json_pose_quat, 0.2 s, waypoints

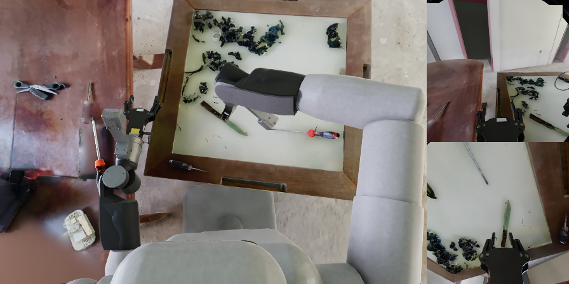R 434 -38 72, 4 7 -100, -77 64 1, 39. L 461 225 174, 95 -13 -29, -14 -99 -1, 70. Camera 161 -20 893, 21 5 -98, -6 -100 -7
{"right": {"position": [0.434, -0.038, 0.072], "rotation": [0.034, -0.426, 0.904, 0.020], "gripper": 0.039}, "left": {"position": [0.461, 0.225, 0.174], "rotation": [0.037, 0.801, -0.058, 0.595], "gripper": 0.070}}

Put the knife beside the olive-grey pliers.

{"right": {"position": [0.446, -0.001, 0.076], "rotation": [0.059, -0.406, 0.912, 0.026], "gripper": 0.040}}
